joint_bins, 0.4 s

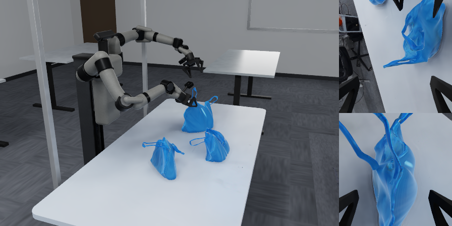R joints -32 8 -50 -102 34 53 1, 472 190 185, 40 68 -61, 86 -50 1, 89. L joints -90 78 -81 -92 13 -18 -49, 465 308 350, 44 -31 -84, -82 23 -52, 89. Camera 1002 -1654 820, -32 88 -34, 94 34 0

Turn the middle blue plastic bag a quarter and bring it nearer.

101 154 130 123 129 139 100 255 133 114 125 118 133 150 153 255
